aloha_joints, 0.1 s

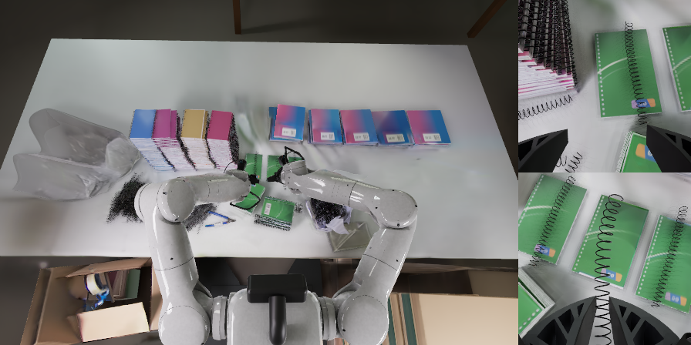R joints 9 -59 -29 -94 141 26 -45, 505 -65 134, 40 12 -91, 28 -96 0, 10. L joints 151 77 -118 -99 -161 0 26, 514 97 112, 49 -6 -87, -14 -99 -1, 67. Camera 58 47 1235, 39 -1 -92, 0 -100 2
[2.640, 1.349, -2.061, -1.723, -2.816, -0.007, 0.453, 0.75, 0.154, -1.028, -0.508, -1.646, 2.455, 0.448, -0.778, 0.11]

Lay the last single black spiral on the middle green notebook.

[2.480, 1.169, -1.988, -1.996, -2.678, -0.088, 0.448, 1.00, 0.048, -1.227, -0.471, -1.317, 2.588, 0.368, -0.869, 0.00]
